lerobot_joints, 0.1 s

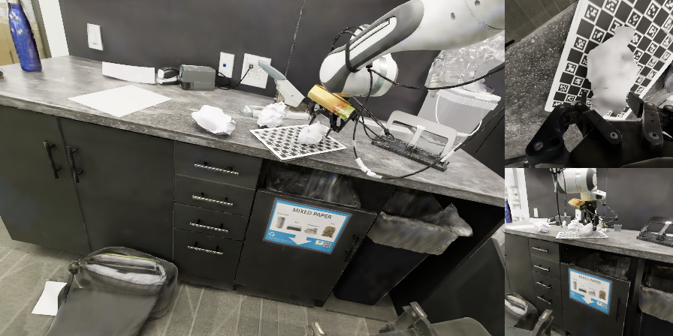R joints -8 36 4 -92 -6 148 46, 777 -68 59, 33 -4 -94, 70 68 21, 68. Camera 32 367 358, 82 -24 -52, -18 -97 18
{"j1.pos": -8.1, "j2.pos": 36.2, "j3.pos": 3.5, "j4.pos": -91.8, "j5.pos": -6.0, "j6.pos": 148.4, "j7.pos": 45.8, "grip.pos": 77}

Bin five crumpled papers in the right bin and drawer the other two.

{"j1.pos": -8.1, "j2.pos": 36.2, "j3.pos": 3.5, "j4.pos": -92.2, "j5.pos": -5.9, "j6.pos": 149.1, "j7.pos": 45.8, "grip.pos": 30}
